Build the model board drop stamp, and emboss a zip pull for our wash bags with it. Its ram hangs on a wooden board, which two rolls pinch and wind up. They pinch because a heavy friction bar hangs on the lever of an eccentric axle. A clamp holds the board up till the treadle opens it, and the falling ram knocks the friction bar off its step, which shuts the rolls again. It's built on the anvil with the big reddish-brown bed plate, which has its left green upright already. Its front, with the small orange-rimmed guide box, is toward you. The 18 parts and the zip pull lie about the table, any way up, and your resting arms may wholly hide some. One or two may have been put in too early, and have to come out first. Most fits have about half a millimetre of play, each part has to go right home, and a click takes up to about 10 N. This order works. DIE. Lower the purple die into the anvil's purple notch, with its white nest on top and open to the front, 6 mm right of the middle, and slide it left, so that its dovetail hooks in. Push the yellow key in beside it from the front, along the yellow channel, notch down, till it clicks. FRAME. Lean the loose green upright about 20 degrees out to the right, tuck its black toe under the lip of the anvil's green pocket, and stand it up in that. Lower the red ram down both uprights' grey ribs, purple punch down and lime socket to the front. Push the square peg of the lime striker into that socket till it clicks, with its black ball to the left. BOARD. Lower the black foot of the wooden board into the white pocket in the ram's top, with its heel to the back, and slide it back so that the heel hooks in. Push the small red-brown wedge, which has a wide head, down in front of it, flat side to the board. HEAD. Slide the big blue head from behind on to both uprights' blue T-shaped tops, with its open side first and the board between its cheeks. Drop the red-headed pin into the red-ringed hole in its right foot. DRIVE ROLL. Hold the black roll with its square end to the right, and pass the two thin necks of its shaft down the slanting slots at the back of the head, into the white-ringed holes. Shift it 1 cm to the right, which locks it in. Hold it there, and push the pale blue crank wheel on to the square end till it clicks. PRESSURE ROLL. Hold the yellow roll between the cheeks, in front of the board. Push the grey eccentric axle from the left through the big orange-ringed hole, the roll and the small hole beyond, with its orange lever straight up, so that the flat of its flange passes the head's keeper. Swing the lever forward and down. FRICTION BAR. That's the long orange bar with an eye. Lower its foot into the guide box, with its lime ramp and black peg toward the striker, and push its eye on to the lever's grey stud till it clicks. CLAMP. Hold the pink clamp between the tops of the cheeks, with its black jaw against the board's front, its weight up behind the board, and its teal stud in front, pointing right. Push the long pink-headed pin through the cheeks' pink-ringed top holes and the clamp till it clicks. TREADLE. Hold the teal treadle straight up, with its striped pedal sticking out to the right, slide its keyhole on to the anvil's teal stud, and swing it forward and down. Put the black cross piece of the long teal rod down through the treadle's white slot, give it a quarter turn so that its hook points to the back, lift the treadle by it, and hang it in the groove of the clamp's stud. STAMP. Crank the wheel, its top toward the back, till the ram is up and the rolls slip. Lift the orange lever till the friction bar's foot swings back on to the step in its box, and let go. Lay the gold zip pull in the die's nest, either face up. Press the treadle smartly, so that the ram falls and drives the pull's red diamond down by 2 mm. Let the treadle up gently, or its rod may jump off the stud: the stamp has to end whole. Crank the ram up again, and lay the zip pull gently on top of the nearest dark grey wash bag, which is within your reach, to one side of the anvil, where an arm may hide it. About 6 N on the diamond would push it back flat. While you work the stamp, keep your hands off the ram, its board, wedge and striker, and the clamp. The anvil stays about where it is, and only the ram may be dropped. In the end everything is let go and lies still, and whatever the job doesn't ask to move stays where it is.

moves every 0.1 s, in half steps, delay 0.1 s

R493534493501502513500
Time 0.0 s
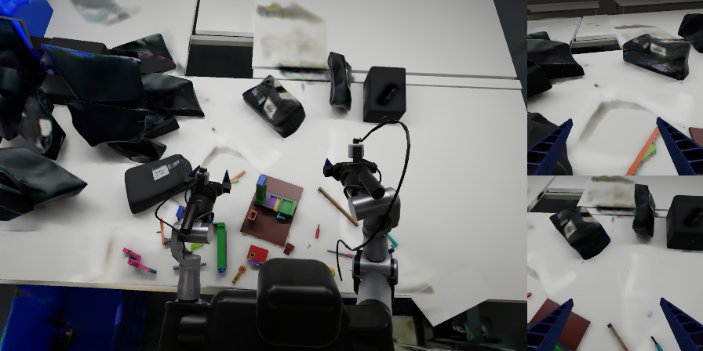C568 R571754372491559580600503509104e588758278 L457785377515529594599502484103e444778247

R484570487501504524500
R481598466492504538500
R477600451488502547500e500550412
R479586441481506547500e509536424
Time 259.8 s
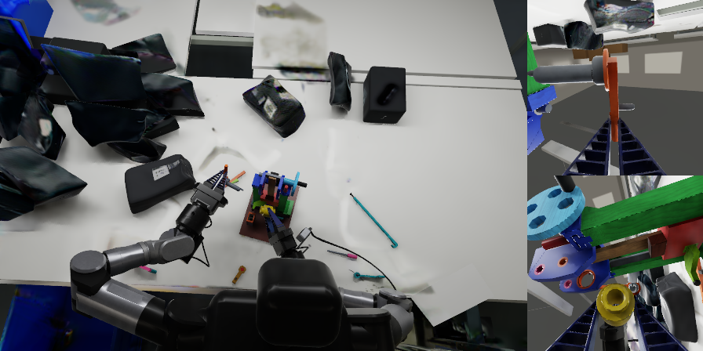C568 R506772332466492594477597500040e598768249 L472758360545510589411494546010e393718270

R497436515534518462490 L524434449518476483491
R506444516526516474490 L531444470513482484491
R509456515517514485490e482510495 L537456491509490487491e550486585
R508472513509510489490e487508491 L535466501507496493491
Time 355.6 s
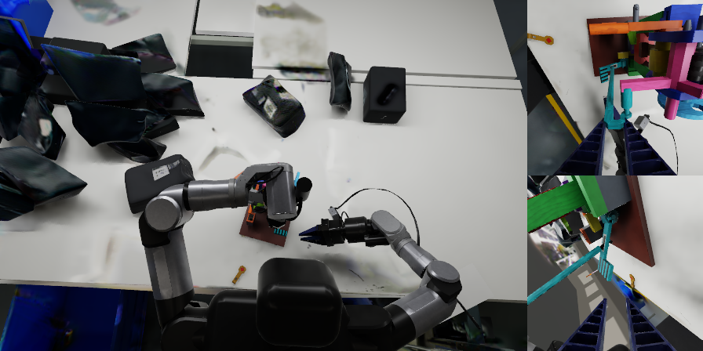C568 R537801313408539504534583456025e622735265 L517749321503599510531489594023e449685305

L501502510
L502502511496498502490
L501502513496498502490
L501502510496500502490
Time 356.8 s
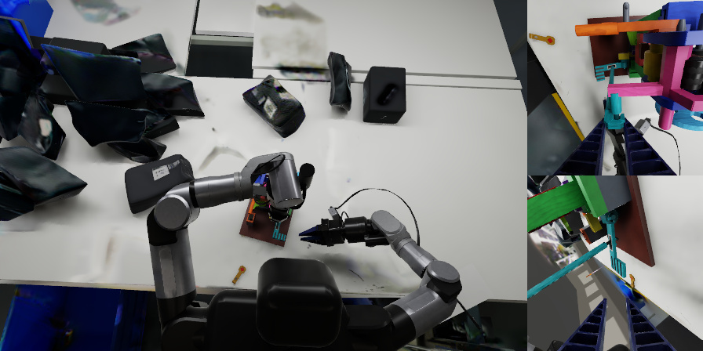C568 R537801313408539504534583456025e622735265 L518752324501600504531495595023e453686305

L497504501
L498504499
L498504499
hold
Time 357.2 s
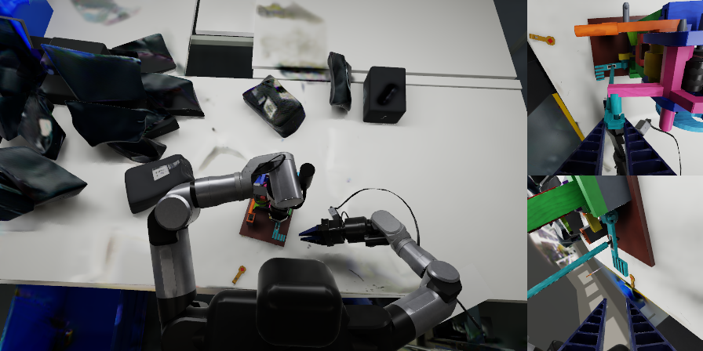C568 R537801313408539504534583456025e622735265 L518752324501600504531496595023e453686305

hold
hold
hold
hold
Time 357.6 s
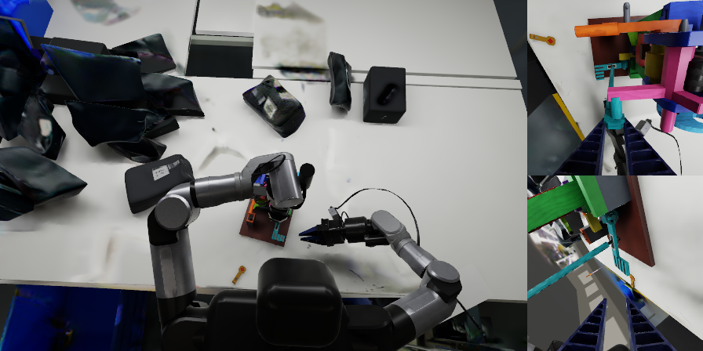C568 R537801313408539504534583456025e622735265 L518752324501600504531496595023e453686305

L500500500500500500514
L500500500500500500511
L500500500500500500509
hold
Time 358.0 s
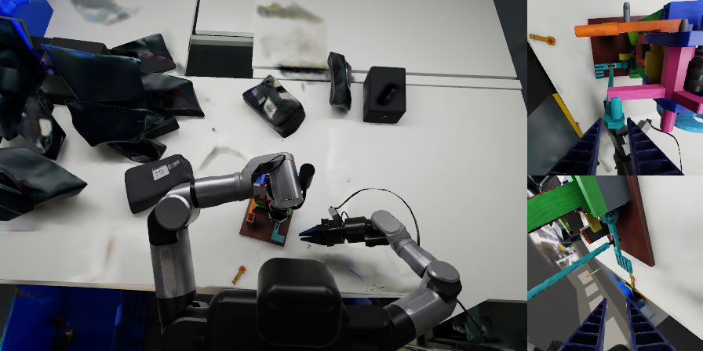C568 R537801313408539504534583456025e622735265 L518752324501600504532496595033e453686305

hold
hold
L500490500
L500480500
L500482500
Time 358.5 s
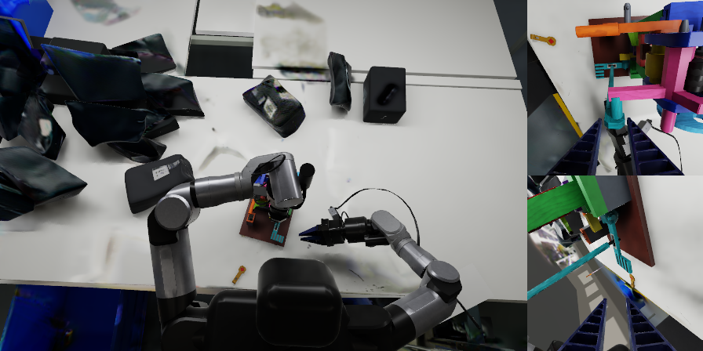C568 R537801313408539504534583456025e622735265 L518752324501600504531496595033e453686305

L502490501
hold
hold
hold
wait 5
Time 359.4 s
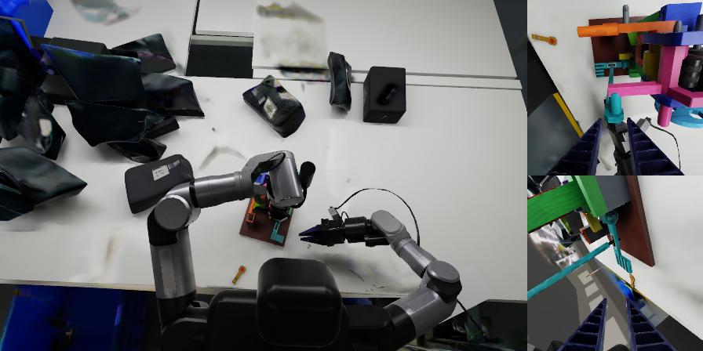C568 R537801313408539504534583456025e622735265 L518750324501600504531496595033e453685305

L499492504498498499500
L498482506499496497500
L498474518502492494500
L500472526502492494500
L502466542504488491500
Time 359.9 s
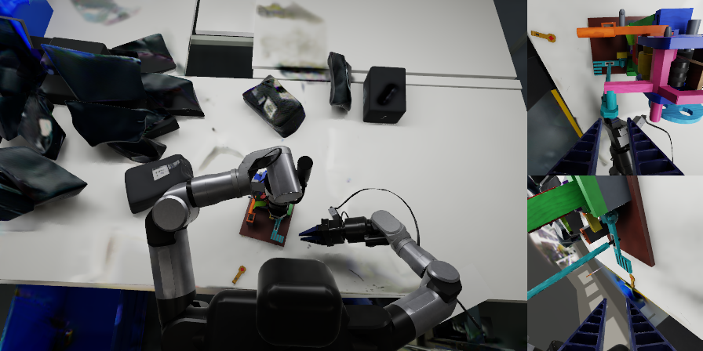C568 R537801313408539504534583456025e622735265 L518746327503600504528495596033e452684305

L505462551506484487500
L496454564505480484500
L489450572505480484500
L463464586504476486500
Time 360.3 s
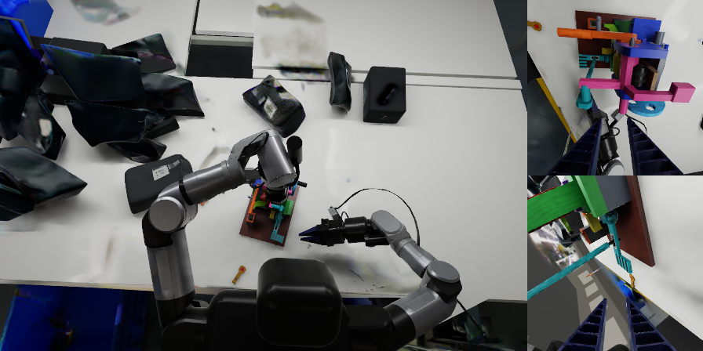C568 R537801313408539504534583456025e622735265 L517738337512599508517491598033e451683304

L443480599504472486500
L433510599503470488500
L434530591501474491500
L439550568499480494500
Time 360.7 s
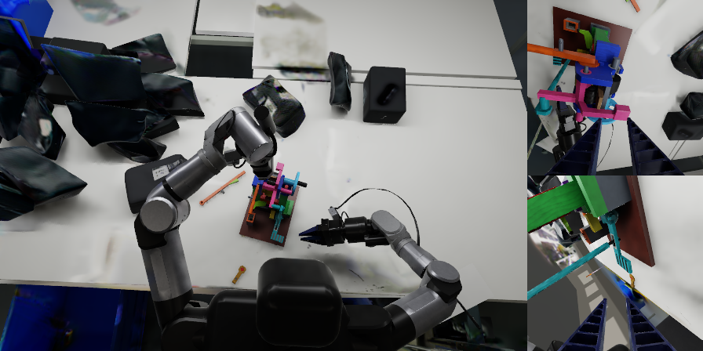C568 R537801313408539504534583456025e622735265 L507735356519597513498487599033e446684304

L447558552498482496500
L449574534494486498500
L449582527491486499500
L450588522491484499500
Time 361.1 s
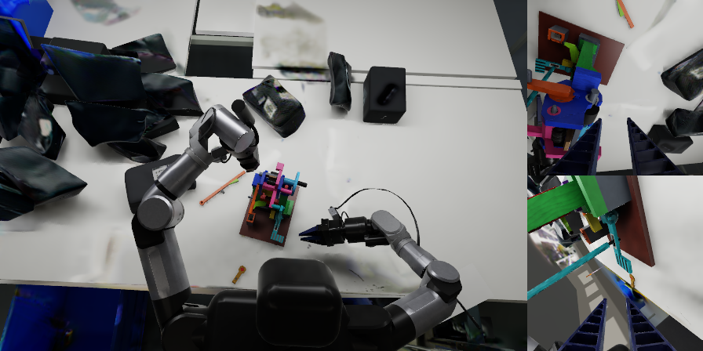C568 R537801313408539504534583456025e622735265 L497747365521597513487490599033e442691306

L454590520491484499500
L451594516493482500500
L451596513493482500500e475560502
L447606508492480497500e468566498
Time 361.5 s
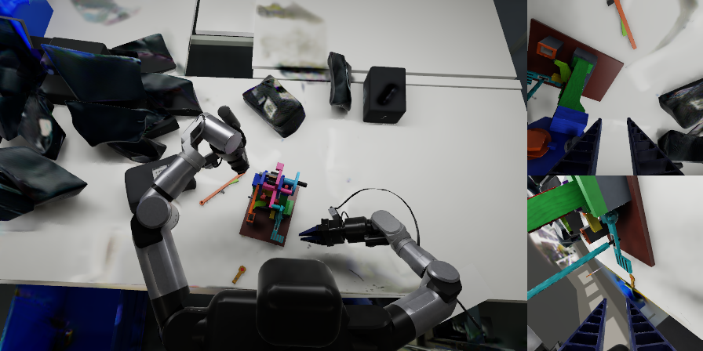C568 R537801313408539504534583456025e622735265 L488764369520597510475495597033e437700306

L446616506492476495500
L438622503495474497500
L436622499496472499500
L434622491496472499500
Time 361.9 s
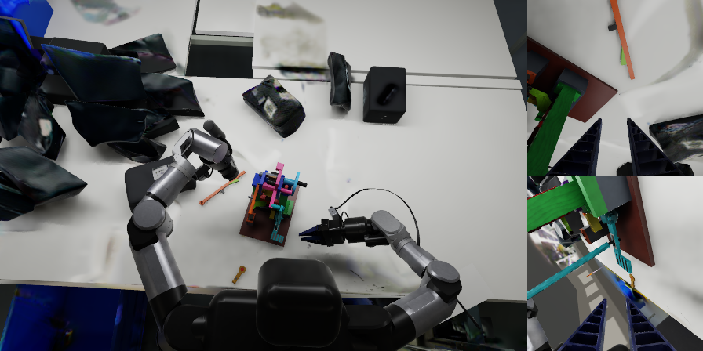C568 R537801313408539504534583456025e622735265 L477787371522597510458500591033e430712305

L436620489497472498500
L440606485498476499500e464560474
L449592483500478500500e470554473
L470560488501484496500
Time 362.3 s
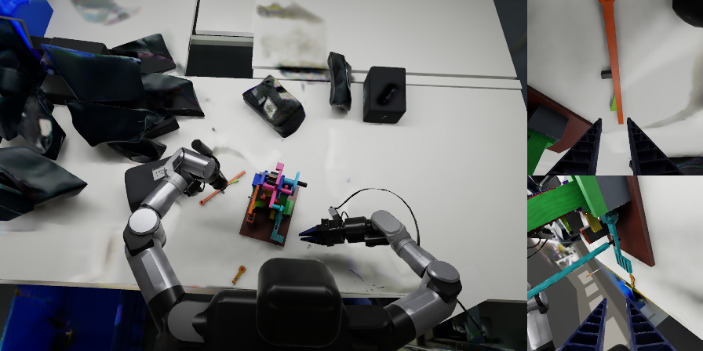C568 R537801313408539504534583456025e622735265 L465809370520597513442501581033e424723301

L480538490499492497500
L492516497
L497506498
hold
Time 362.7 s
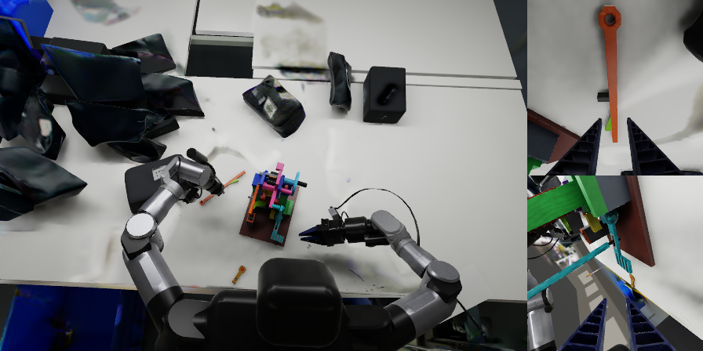C568 R537801313408539504534583456025e622735265 L462815368521597514437502578033e422727299

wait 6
L506508502
L509516504502500501500
L509524504
L504526501
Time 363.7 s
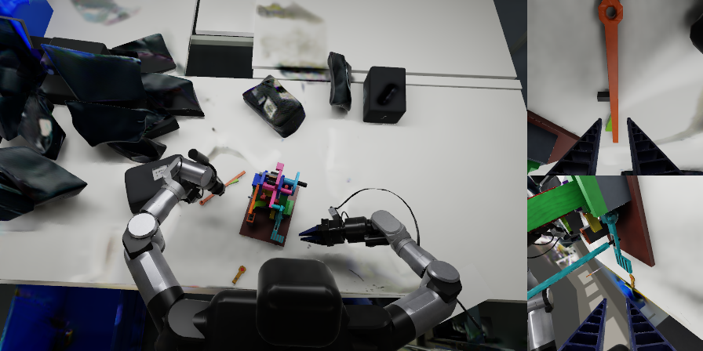C568 R537801313408539504534583456025e622735265 L463817369521596515437502578033e423728299

L502524501
L502520501
L502518501
L500512500
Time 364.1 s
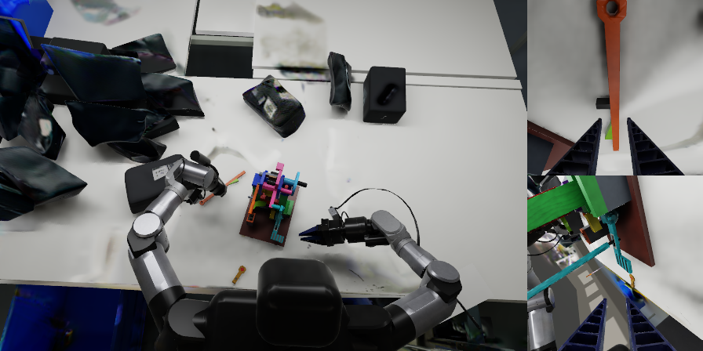C568 R537801313408539504534583456025e622735265 L464821369521596515437502578033e425730299

L500512500
L501514503
L502516501
L500510500500500500467
